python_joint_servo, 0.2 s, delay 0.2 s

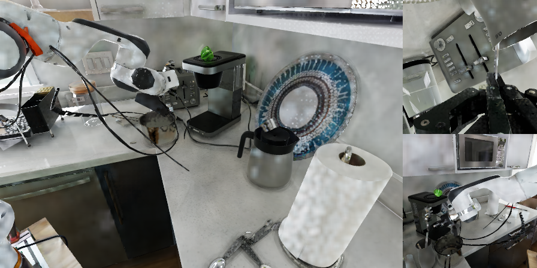R joints 34 21 -21 -102 107 155 -85, 767 223 198, 72 54 -43, -37 83 42, 3. Camera 127 -544 548, 64 56 -52, 64 -77 -3
arm.servo_j([0.585, 0.367, -0.362, -1.775, 1.866, 2.713, -1.482])
arm.gripper.move(0.003)

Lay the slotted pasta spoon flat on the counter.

arm.servo_j([0.671, 0.269, -0.359, -1.764, 1.549, 2.893, -1.297])
arm.gripper.move(0.000)
